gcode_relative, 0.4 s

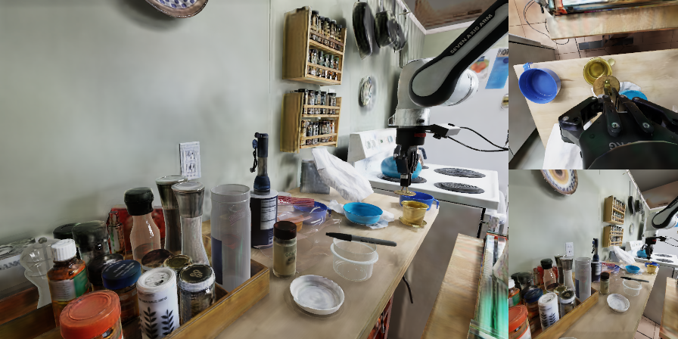R 284 -132 134, -3 1 -100, 10 100 1, 11. Camera 106 730 330, 68 -71 -21, -72 -69 0

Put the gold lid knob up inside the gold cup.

G91 G1 X-5.9 Y-6.4 Z0.2 A-0.3 B0.0 C0.0 S0.0
